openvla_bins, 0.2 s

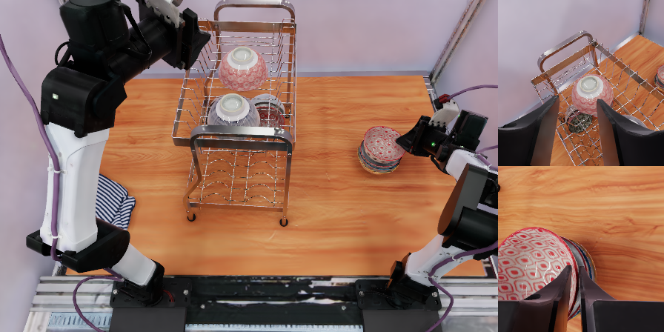R 430 -74 1019, -29 -43 85, 93 7 36, 6. L -90 -234 616, 59 -64 50, 78 61 -14, 42. Camera 962, -3 -51 -86

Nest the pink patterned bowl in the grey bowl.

128 127 128 129 129 128 0 128 128 128 128 128 128 123
